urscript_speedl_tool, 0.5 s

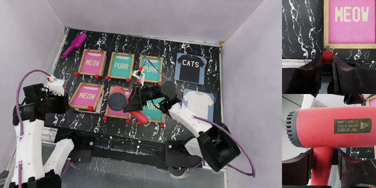R -60 594 131, -97 -6 -23, -16 87 46, 54. L -380 717 160, 4 89 45, 99 1 -12, 20. Camera 856, 1 95 30, 100 -1 0

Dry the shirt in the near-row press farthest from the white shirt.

speedl(in_tool([-0.022, 0.012, 0.054, 0.04, -0.09, 0.01]), a=5) # right
rq_move(154) # right
speedl(in_tool([0.106, -0.001, -0.022, -0.01, 0.19, 0.00]), a=5) # left
rq_move(206) # left
